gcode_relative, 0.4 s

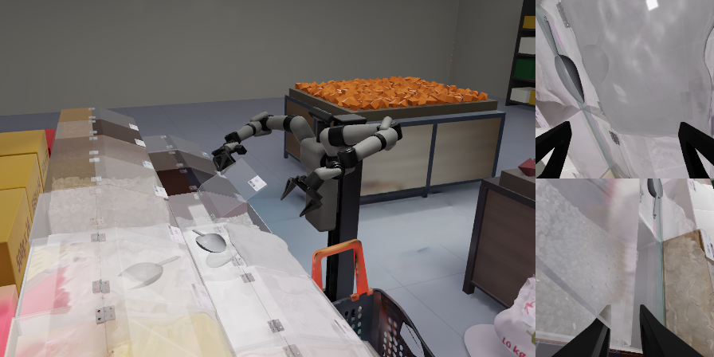R 497 -19 121, 38 83 -40, 60 11 79, 23. L 374 468 139, 70 -1 -71, -68 26 -68, 87. Base. Camera 963 1830 778, -32 -88 -34, -94 34 0

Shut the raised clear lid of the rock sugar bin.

T1 G91 G1 X-27.6 Y-0.8 Z-40.2 A-9.0 B-10.5 C8.3 S22.5
T2 G91 G1 X0.0 Y0.0 Z0.0 A0.0 B0.0 C0.0 S88.2
